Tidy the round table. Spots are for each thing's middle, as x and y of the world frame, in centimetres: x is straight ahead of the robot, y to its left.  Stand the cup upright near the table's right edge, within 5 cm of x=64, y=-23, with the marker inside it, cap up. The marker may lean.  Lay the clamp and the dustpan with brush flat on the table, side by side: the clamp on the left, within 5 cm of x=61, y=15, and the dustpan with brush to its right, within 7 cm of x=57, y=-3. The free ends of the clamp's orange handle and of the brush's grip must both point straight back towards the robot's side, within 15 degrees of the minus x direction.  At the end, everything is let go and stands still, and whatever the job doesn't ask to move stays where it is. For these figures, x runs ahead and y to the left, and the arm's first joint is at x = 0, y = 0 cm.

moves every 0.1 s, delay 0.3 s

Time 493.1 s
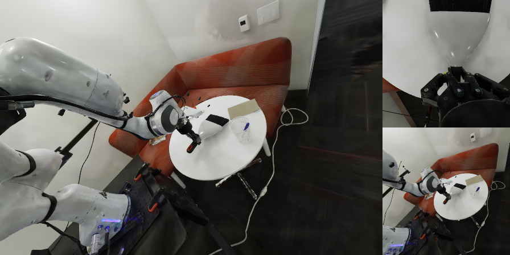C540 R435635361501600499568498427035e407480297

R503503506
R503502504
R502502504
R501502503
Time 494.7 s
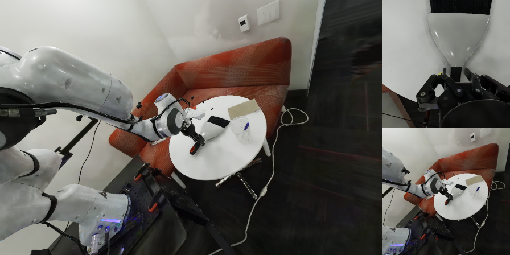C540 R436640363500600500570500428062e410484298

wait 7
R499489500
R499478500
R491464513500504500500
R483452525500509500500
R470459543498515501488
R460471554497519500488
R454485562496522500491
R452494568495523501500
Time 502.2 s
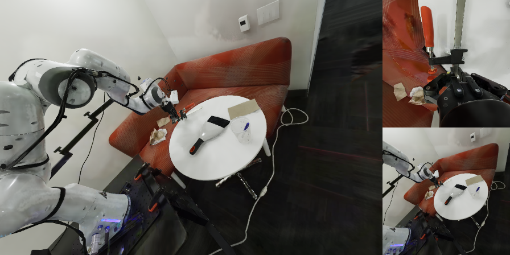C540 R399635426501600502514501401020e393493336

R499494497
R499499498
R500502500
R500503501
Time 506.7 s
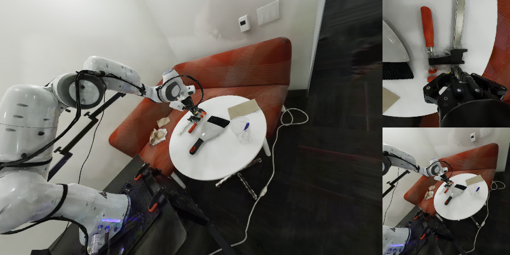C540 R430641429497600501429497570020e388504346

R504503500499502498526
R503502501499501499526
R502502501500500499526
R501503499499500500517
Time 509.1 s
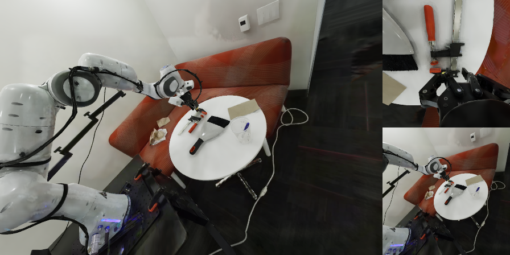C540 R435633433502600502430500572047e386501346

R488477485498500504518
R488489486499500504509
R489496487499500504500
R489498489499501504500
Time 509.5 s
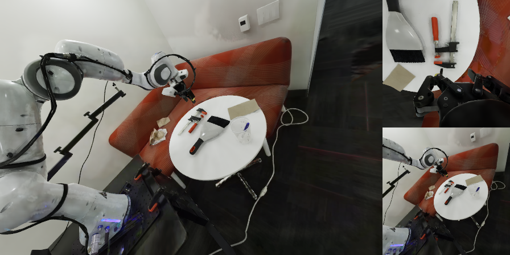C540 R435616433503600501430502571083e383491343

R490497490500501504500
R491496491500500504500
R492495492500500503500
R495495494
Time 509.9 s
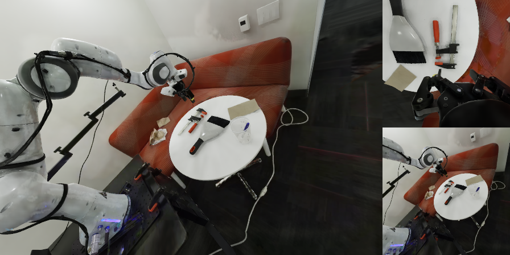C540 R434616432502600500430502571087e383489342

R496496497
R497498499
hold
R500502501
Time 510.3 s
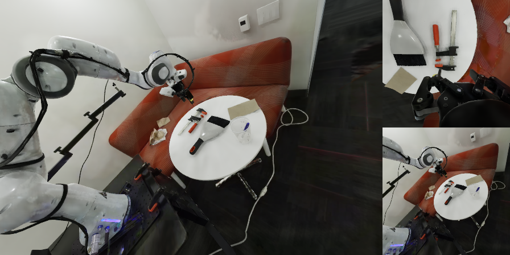C540 R432615430500600500431500572087e383487341

R502502501
R502502501
R502502502
R502502502
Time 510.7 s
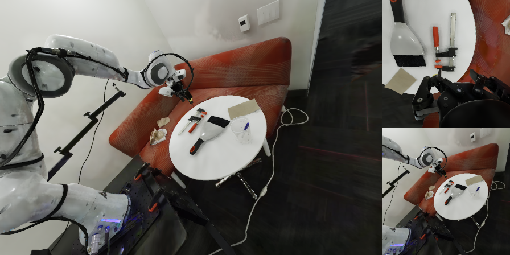C540 R431614429499600500430500572087e383486340

R502502502
R502502502
R502502502
R502502502
R502502502
R502502502
R502502502
R502501502
R502501502
R502500502
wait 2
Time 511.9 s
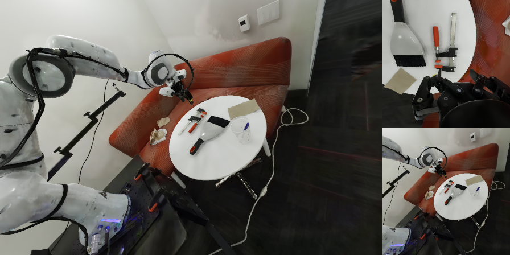C540 R432614429499600500430500571087e383486341

hold
hold
hold
hold
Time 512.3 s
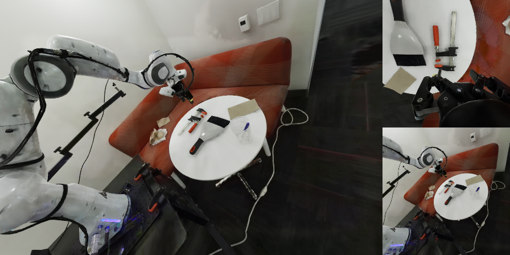C540 R432614430500600500430500572087e383487341

done
